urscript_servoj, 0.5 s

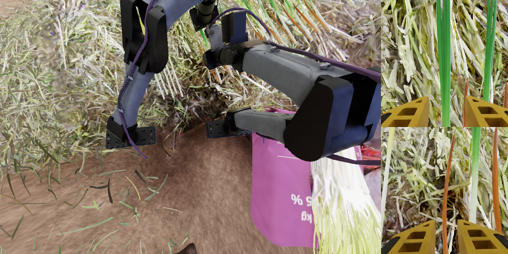R joints 11 67 34 -16 -5 -8, 300 -147 194, 61 21 -76, 34 -94 1, 17. L joints -42 142 137 -59 -13 -54, 457 -136 206, 47 -11 -88, 21 -95 22, 31. Camera -83 -2 655, 19 -7 -98, -10 -99 5
servoj([0.1840, 1.1752, 0.5895, -0.2869, -0.0903, -0.1313]) # right
rq_move(209) # right
servoj([-0.7326, 2.4830, 2.3935, -1.0370, -0.2323, -0.9386]) # left
rq_move(170) # left

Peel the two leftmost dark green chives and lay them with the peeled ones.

servoj([0.1944, 1.1739, 0.5862, -0.2576, -0.0845, -0.1229]) # right
servoj([-0.7360, 2.4918, 2.3894, -1.0439, -0.2580, -0.9509]) # left
rq_move(172) # left
